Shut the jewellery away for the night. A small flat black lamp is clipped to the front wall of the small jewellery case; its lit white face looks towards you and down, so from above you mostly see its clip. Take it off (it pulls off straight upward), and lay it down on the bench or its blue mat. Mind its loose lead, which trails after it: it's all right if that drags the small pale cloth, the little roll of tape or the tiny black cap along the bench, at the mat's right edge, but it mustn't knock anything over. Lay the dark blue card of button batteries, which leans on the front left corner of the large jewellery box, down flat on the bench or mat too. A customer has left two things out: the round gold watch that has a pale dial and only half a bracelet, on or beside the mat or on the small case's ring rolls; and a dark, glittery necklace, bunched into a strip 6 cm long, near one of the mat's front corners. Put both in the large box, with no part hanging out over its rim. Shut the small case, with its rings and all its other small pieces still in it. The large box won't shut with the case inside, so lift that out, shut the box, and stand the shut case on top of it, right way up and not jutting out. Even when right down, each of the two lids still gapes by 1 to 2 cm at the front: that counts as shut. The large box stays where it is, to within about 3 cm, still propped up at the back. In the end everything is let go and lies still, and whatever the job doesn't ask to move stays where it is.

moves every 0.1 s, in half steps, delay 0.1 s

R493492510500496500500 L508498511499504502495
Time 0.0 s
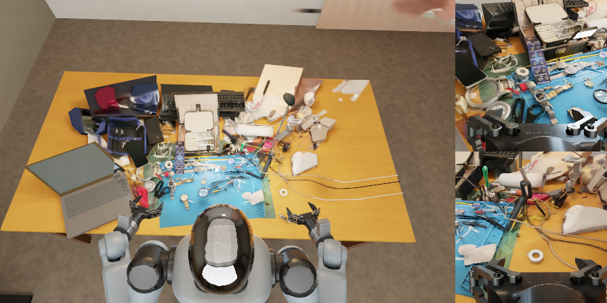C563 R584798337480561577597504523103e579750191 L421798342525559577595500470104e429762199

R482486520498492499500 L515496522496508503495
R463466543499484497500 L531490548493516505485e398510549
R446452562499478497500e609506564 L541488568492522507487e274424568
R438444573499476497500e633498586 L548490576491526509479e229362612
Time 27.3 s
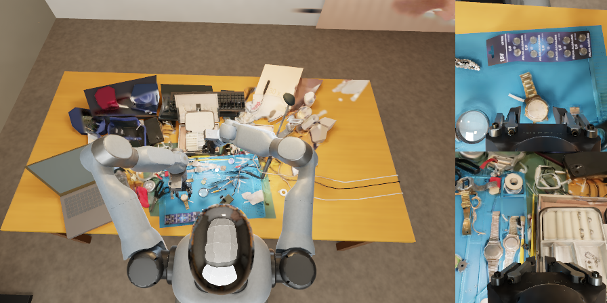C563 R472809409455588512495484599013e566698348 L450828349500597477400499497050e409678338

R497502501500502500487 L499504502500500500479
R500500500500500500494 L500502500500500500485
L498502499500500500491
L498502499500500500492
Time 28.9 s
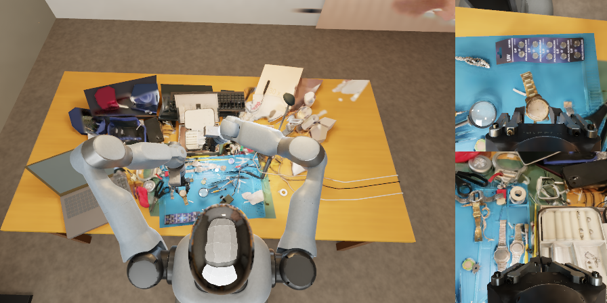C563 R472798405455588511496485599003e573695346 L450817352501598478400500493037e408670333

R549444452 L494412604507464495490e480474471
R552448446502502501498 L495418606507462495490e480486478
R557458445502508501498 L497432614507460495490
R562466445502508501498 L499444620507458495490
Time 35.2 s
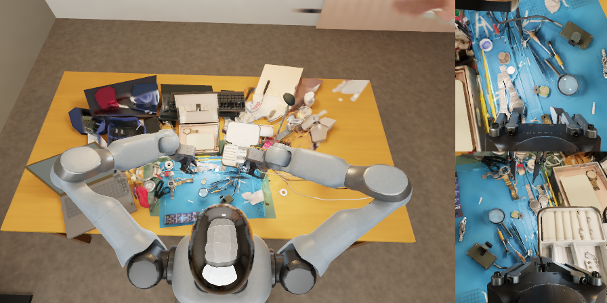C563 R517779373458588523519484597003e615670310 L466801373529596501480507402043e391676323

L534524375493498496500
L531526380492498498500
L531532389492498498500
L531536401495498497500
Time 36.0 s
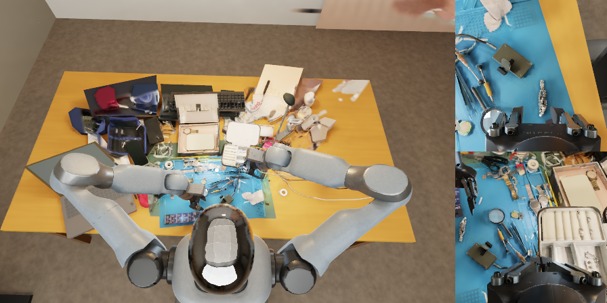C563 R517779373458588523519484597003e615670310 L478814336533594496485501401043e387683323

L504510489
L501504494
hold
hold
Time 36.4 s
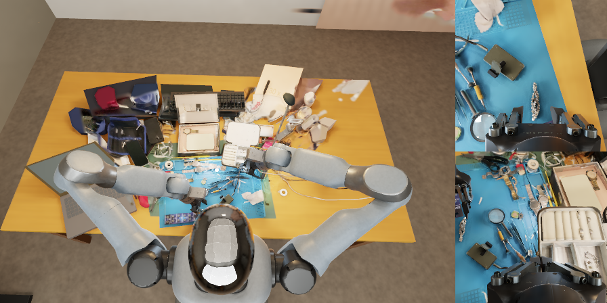C563 R517779373458588523519484597003e615670310 L479817332532594495484500401043e390684326

L502506501499498502500
L503512499
L510526503500500500494
L511536504500500500494e536508533
L511536504500498500493e540504535
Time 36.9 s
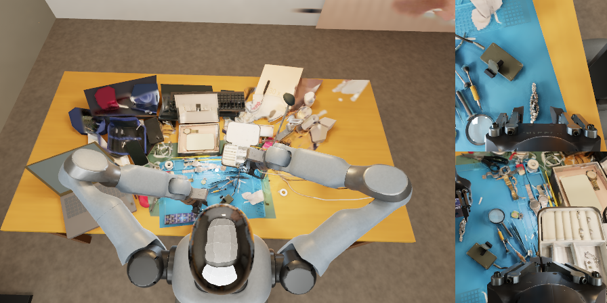C563 R517779373458588523519484597003e615670310 L481821332532595494484499401040e392686328

L507534504
L506528501500500500495
L506522501
L506512506e520498513
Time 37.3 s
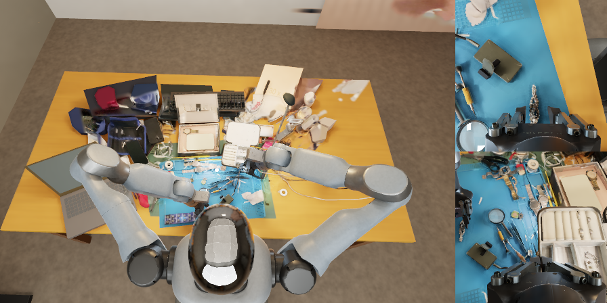C563 R517779373458588523519484597003e615670310 L482827331532595494485499401034e398688333

L503506506e521490511
L500504509502500501467
L501502507502500501467
L500500504500500500479
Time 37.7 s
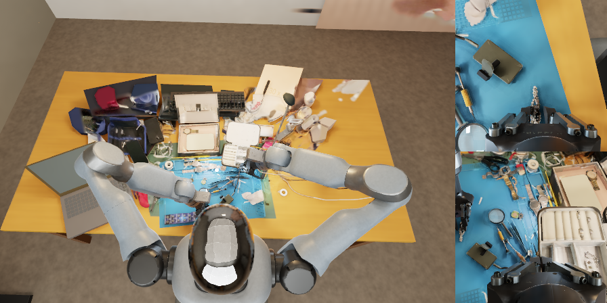C563 R517779373458588523519484597003e615670310 L483829331532595494485499401018e401688336

L498500504500500500484
L500500504500500500484
L501500503500500500484
L499500502
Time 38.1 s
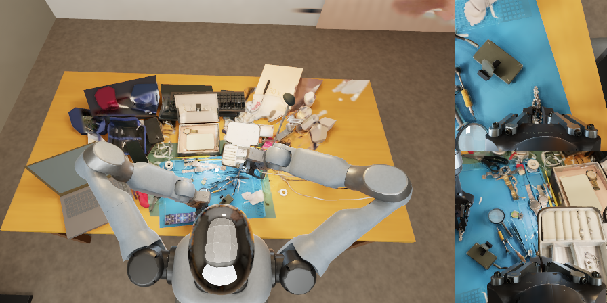C563 R517779373458588523519484597003e615670310 L483829331532595494484499401016e401688336

L500490504
L500480504501498498490
L500458504
L501440498
L499418506e489428462
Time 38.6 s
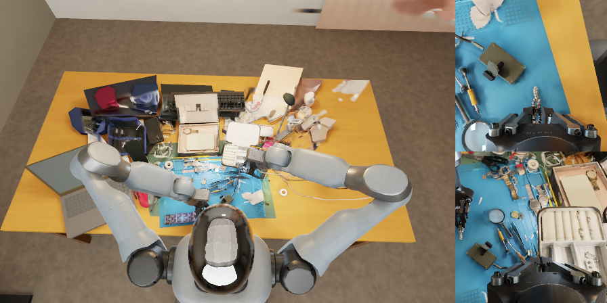C563 R517779373458588523519484597003e615670310 L482823332532595494485499401016e399683332

L496402511e487418449
L478402540510496499490
L465410561515492497490
L465438590516492495490
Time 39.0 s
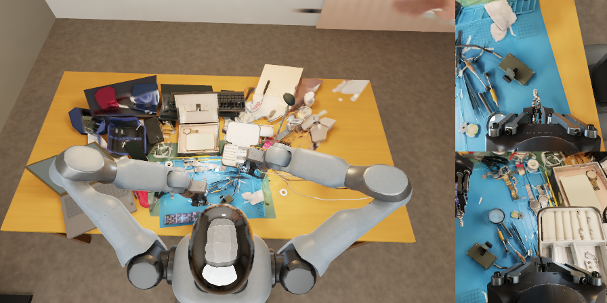C563 R517779373458588523519484597003e615670310 L479805338533594498488503401016e394670323

L472462614516490495490
L476476633515490497490
L481478635513492498490
L482480638513492498490
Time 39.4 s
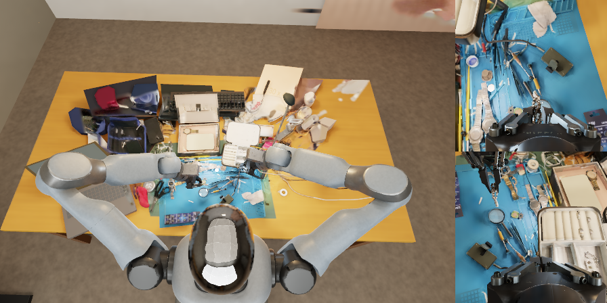C563 R517779373458588523519484597003e615670310 L474797360535593510493513401016e391667317

L480482637514492496490
L481482635513492498490
L481482635513492498490
L487486632513492498490e512534532
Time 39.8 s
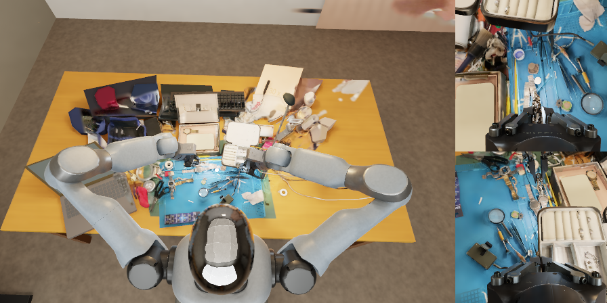C563 R517779373458588523519484597003e615670310 L471794387536591520499521402016e394669322

L489492626510492499490e514540537
L501500615508494498490
L505504612508494498490
L514514601505496498490
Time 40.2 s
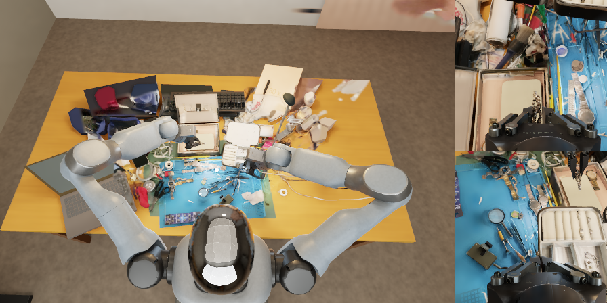C563 R517779373458588523519484597003e615670310 L470793412537589527503528404016e400675330

L518520596
L523522592504496497490
L522522594505496498490
L515532569
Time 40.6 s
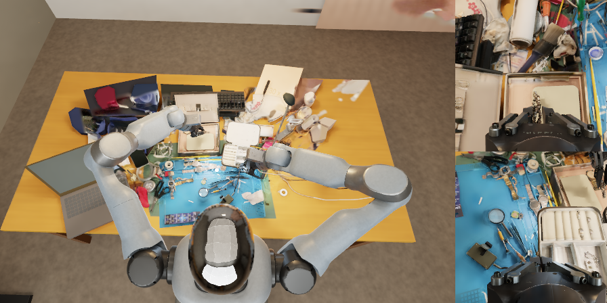C563 R517779373458588523519484597003e615670310 L474797428537588530505530405016e409682339

L511540551
L499544531e517550518
L499542522e509546512
L498536517
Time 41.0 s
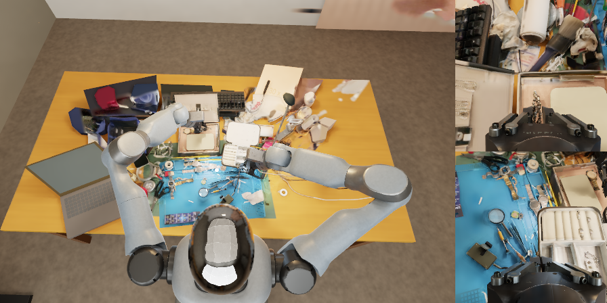C563 R517779373458588523519484597003e615670310 L477806440537588531505531405016e417693345

L499530515
L501518510
L498514504
L500504500500500500514
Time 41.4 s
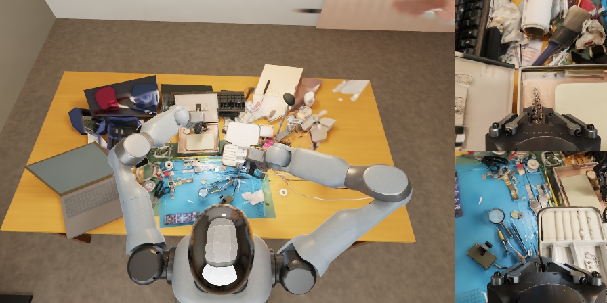C563 R517779373458588523519484597003e615670310 L477811442537588531506531405016e419698347

L500502500500500500512
L500502500500500500510
hold
hold
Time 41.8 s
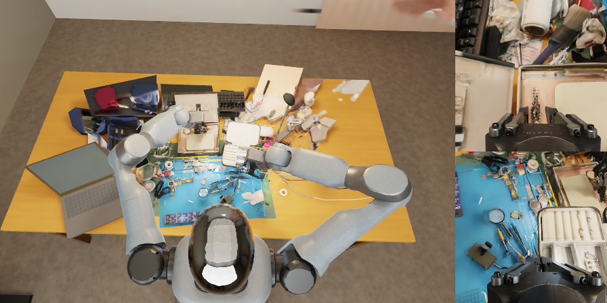C563 R517779373458588523519484597003e615670310 L476812442537588531506531405026e419698347

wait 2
L500490500
L498480499
L495454497
L490438497
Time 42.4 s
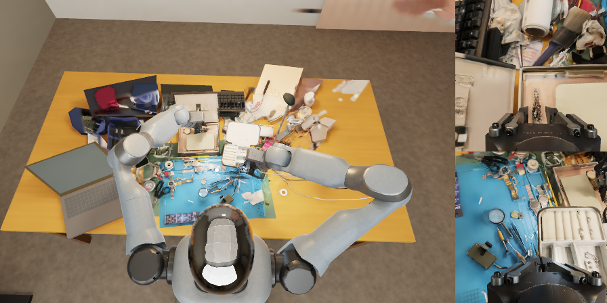C563 R517779373458588523519484597003e615670310 L477811442537588531506532405027e419697347

L481426501504498502512
L471424503504498505512
L455420507507498508528
L444420511509496512522
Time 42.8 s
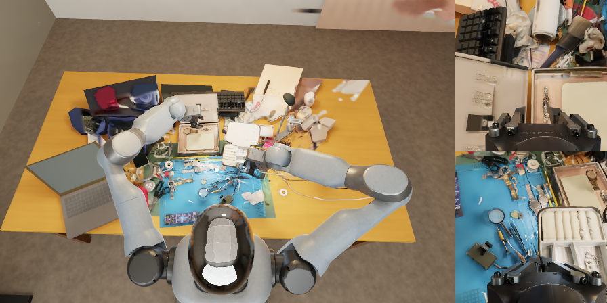C563 R517779373458588523519484597003e615670310 L473797442535588533506533406036e415688343

L441422511509496512534
L447426514509498512524
L452440526509498512529e488478484
L462450536509496509518e498492495
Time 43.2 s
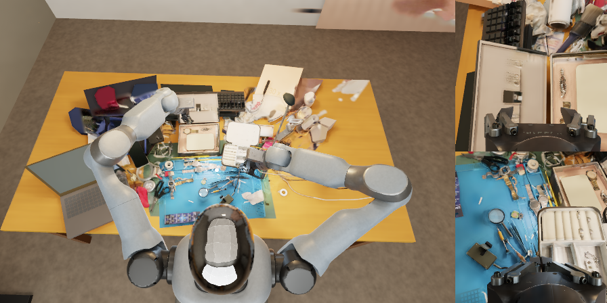C563 R517779373458588523519484597003e615670310 L461781446526588541505541409074e411678338

L479472555506496506517
L491486570506498506509
L499506565503498504506
L494514558
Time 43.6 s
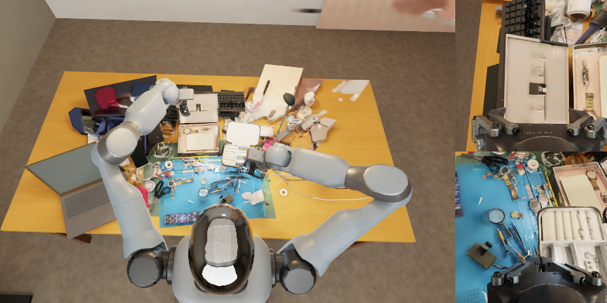C563 R517779373458588523519484597003e615670310 L457774456521587545504545411097e415679341

L493510542
L495506527
L496502511
hold
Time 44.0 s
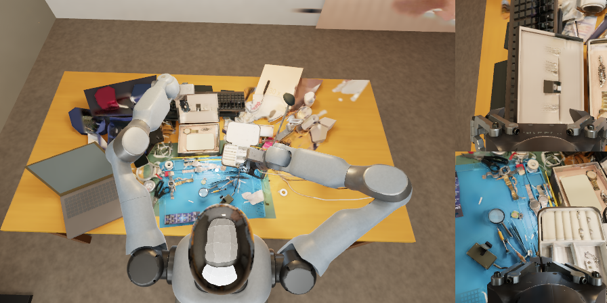C563 R517779373458588523519484597003e615670310 L456777465519587546504546411099e422686346

hold
hold
L504504502
L503510504
L507520508502500501500
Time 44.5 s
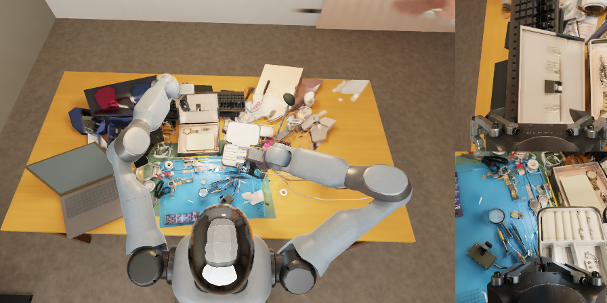C563 R517779373458588523519484597003e615670310 L456778466520587546505546411099e423687346

L509528512
L512532516
L508530518
L504520514
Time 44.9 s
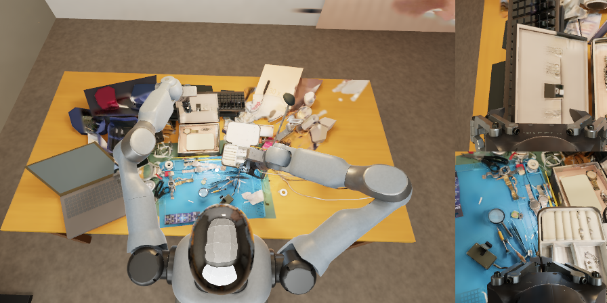C563 R517779373458588523519484597003e615670310 L458783468519586546504546412099e426692348

L502514508
L502504501
L502500492
L502494480496500500500
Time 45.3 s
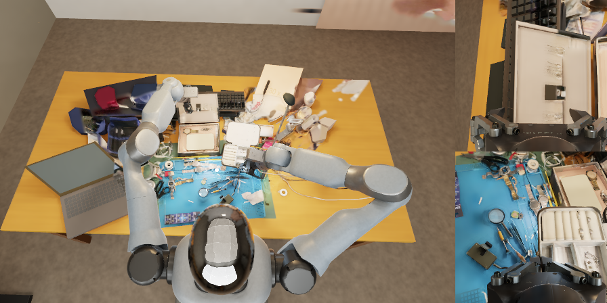C563 R517779373458588523519484597003e615670310 L459786469519586546504546412099e428694349

L499490472494500499500e475486491
L500486466493500501500e470482488
L501486460491500500500
L508480452489502499500
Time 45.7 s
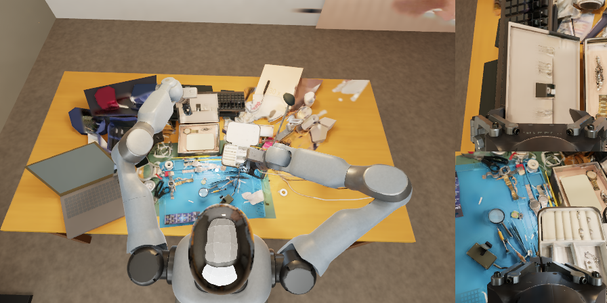C563 R517779373458588523519484597003e615670310 L458785464519588543505543410099e424692347

L503480445485502499500
L504480429480500498500
L505480419479500500500
L506486405478502499500
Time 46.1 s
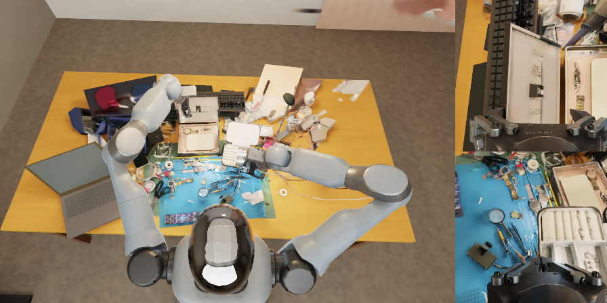C563 R517779373458588523519484597003e615670310 L459778455520591536506535407100e420685344

L508492397478502499500
L509502396479502500500
L511508397482502499500
L510520398482502499500
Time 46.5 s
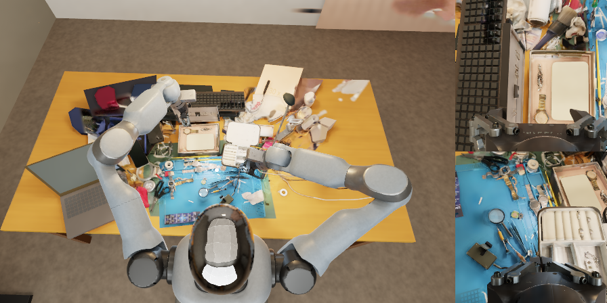C563 R517779373458588523519484597003e615670310 L460776434520596521506521402100e413676338

L509528400482502499500
L508542406487502500500
L507552413493502501500
L507566420
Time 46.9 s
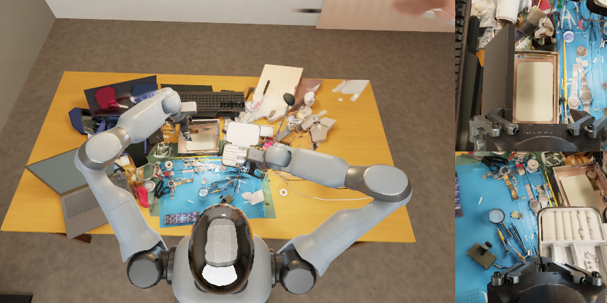C563 R517779373458588523519484597003e615670310 L461782416521597513506512401100e406674334

L509572425
L508582436
L507586445
L505576462
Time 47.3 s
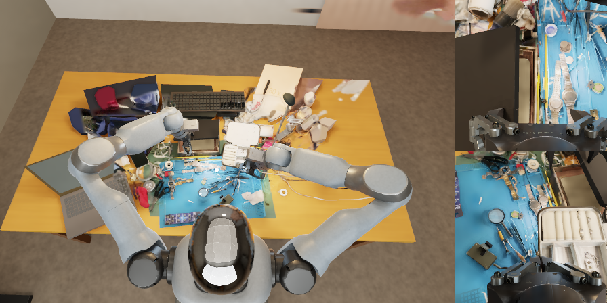C563 R517779373458588523519484597003e615670310 L463796404521597512505512401100e401678332

L504564472
L501548485e510508510
L500538488e515502510
L498528495
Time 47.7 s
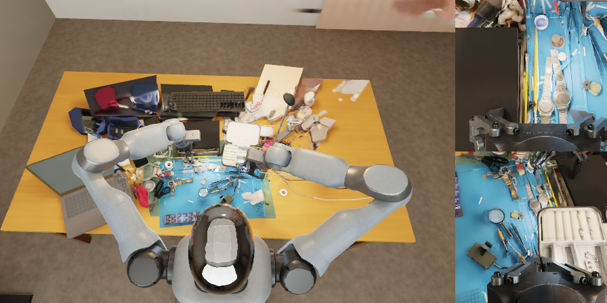C563 R517779373458588523519484597003e615670310 L464808400521597511505510401100e401682334

L499524497
L499518497
L499512497
L496502500
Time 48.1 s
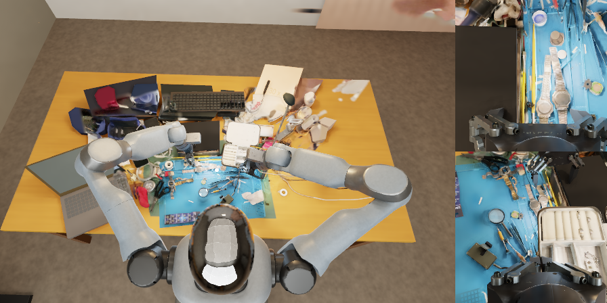C563 R517779373458588523519484597003e615670310 L464811399521597511505510401100e402683335

L492492498e508480498
L487480500e507470492
L485468503
L488474498
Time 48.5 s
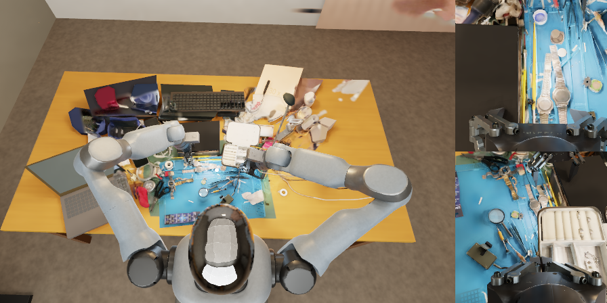C563 R517779373458588523519484597003e615670310 L462809400521597511505510401100e403681335

L489482499
L493492496
L496496498
hold
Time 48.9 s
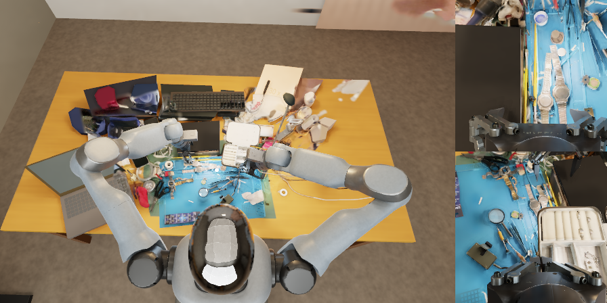C563 R517779373458588523519484597003e615670310 L461806400521597511505510401100e402678333

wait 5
L491496504498496495500
L485492508499492490500
R489502508 L468484521500482479500
R480504516500498500498e463476526 L456478526498476470500
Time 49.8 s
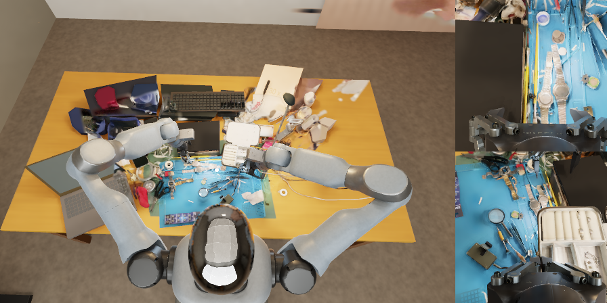C563 R517779373458588523519484597003e614669311 L459805400526596511509509401100e398680331

R459508534500494500498e440474547 L443476533499470465500
R449512552498492499498 L445474534499470465500
R435514560498490499498 L448474533499472465500
R432514566500490500498 L450474537497472464500
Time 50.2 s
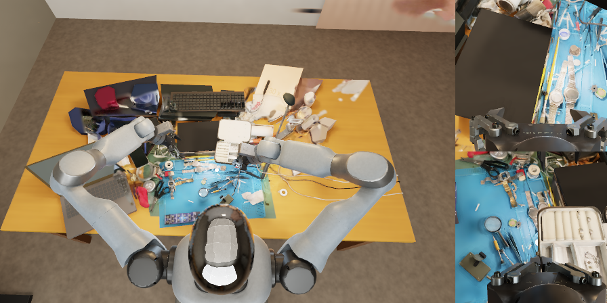C563 R508782379457588519514485598003e603667321 L449799406547587517530502405100e385686322

R431514565502490501498 L457480538496470466500
R432514566500490500498 L461482543498470467500
R431514565500490500498 L471484541498472467500
R430512569502492501498 L474488543499472468500
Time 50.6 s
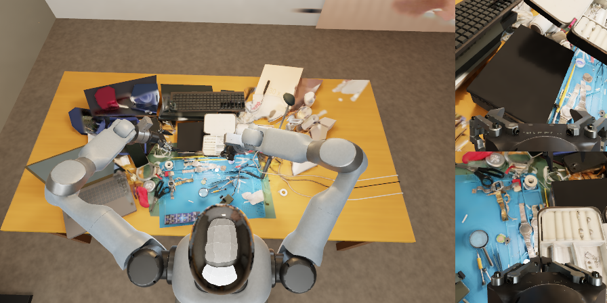C563 R493785391456589515505486599003e588671333 L441794413563573526548489413100e379693317

R435514565500492500498 L482490545499474468494
R436514563499492502498 L485492544497474469494
R444518561501494503498e450554534 L490494547497474469492
R453524557502496501498e459560530 L495496547497474469495
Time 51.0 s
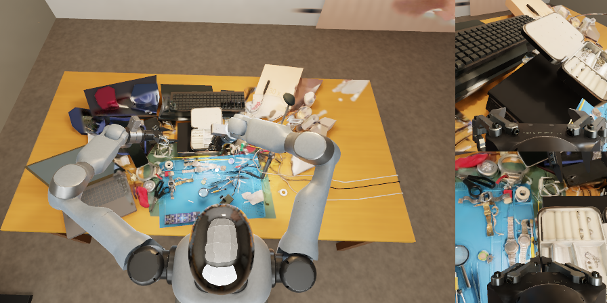C563 R481788401455589511499487599003e574676341 L439791421572559537558476422095e377700316

R463530543 L500498546497474469494
R467532536500498500498 L505496549498474470500
R474534531 L507500549498474470494
R478536531e481558515 L508500548497476469495
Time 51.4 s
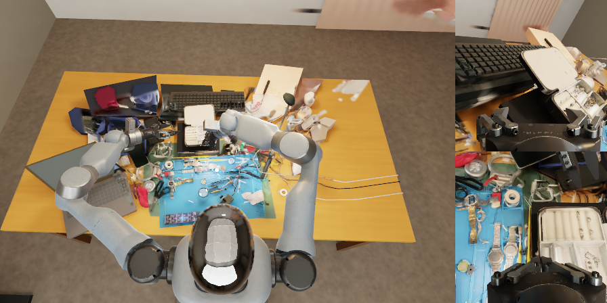C563 R472794410454588510496487599003e565687346 L439789431576541550565460435089e378708317

R488536523e494556511 L509502546497478471493
R487528516 L509502546498478474495
R493520510 L513504539497482480500
R496514507 L517506536497486485500
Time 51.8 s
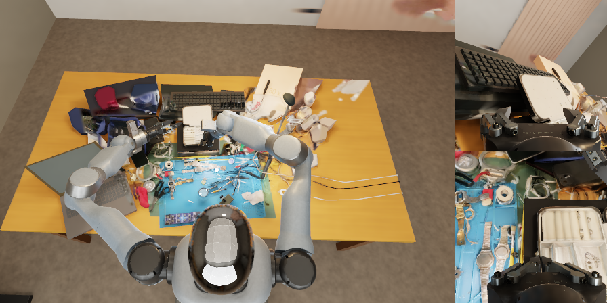C563 R468802414455589510496487599003e561697349 L442788441573525563564443448081e381716320

R501510503e511524501 L520506534500492491500
R502508501e515526501 L522510526e530502532
L515508519e526492528
L510504515
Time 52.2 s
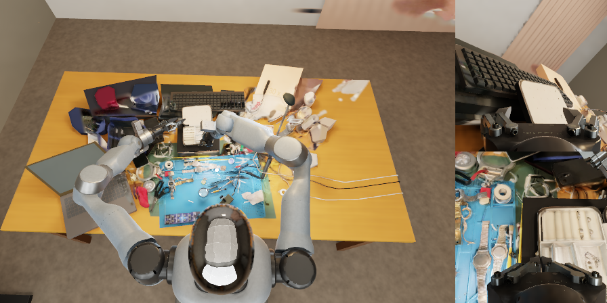C563 R468803415454588510496486599003e562701349 L446790447572521567563439451081e385719325

L502500508
L500500504
hold
hold
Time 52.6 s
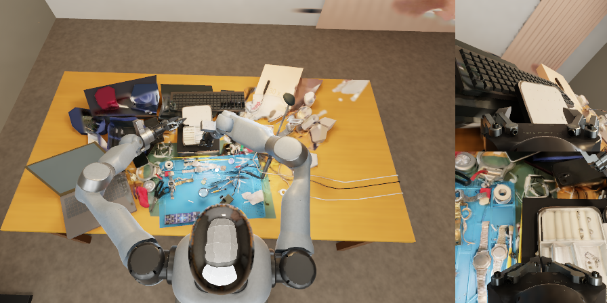C563 R468803415454588510496486599003e562701349 L447790448571521567563440451081e387718326

hold
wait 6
L505500503
L510502507
L520506518
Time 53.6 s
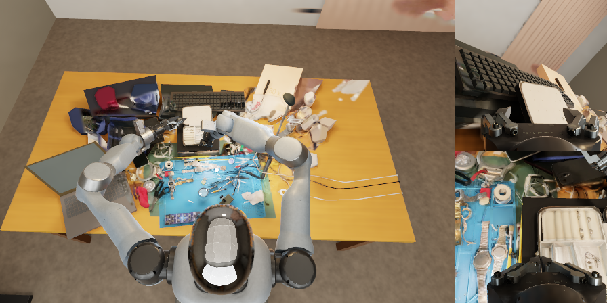C563 R468803415454588510496486599003e562701349 L447790449571521567563440451081e387719327

L525508525
Re512518500 L526508528
Re514520499 L523508529e537502529
L515506522e531496526
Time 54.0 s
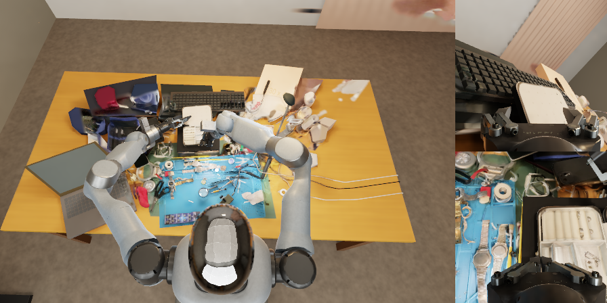C563 R468804415455589510496486599003e563702349 L453792453572521567563439451081e392721331

L511502513
L501494507
L503490499
L508482493501502503500
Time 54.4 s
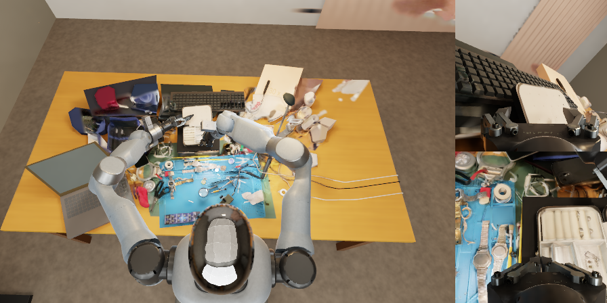C563 R468804415454588510496487599003e564703349 L456792455572521567563440451081e396720334

Re512518500 L510476490502504505500e495466502
Re512518500 L509464487505508507500e493456501
L507458483506512510500
L503450477508516514500
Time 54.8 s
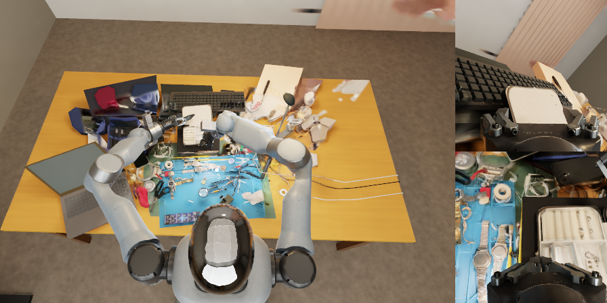C563 R468804415454588510496486599003e565705349 L457787453573523564564443448081e394714334

L504446472511518517500
L502446467512518516500
L503450461511518513500
L503464452509518516500
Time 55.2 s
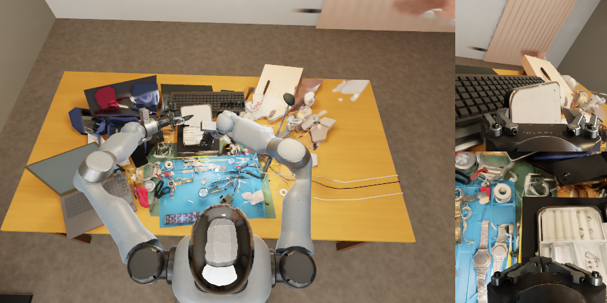C563 R468804415455589510496486599003e565705349 L457780448577528557563454438081e391705331

Re507512499 L504470447510516519500
Re507514499 L505478446512516520500
L506486442509516521500
L506494444508514518500
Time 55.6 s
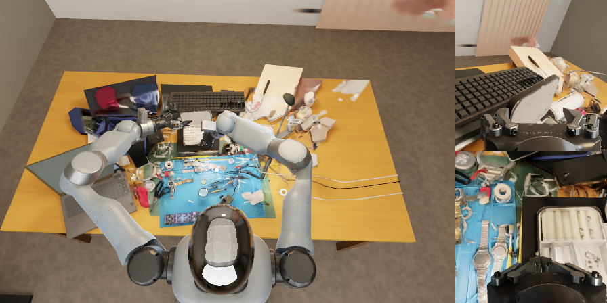C563 R468804415454588510496486599003e565707349 L457775436579536549560469426081e386695326

L506498447509514516500e476478469
R500500500500500500514 L505504457505510512500e481488476
R500500500500500500511 L505500473503506506500
R504490500502500501508 L505500487503504504500
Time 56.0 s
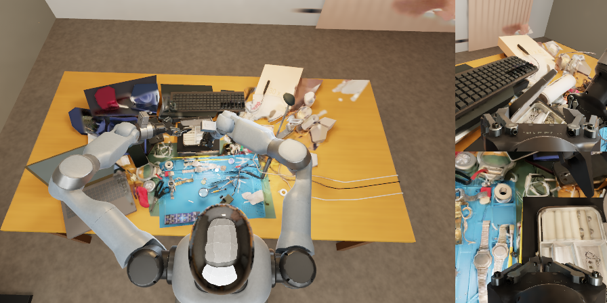C563 R468804415454588510496487599004e565707349 L457775427579542545557479420081e383690321

R510480503 L500500496
R521462495
R527448488
R534444462 L500500496501502503500
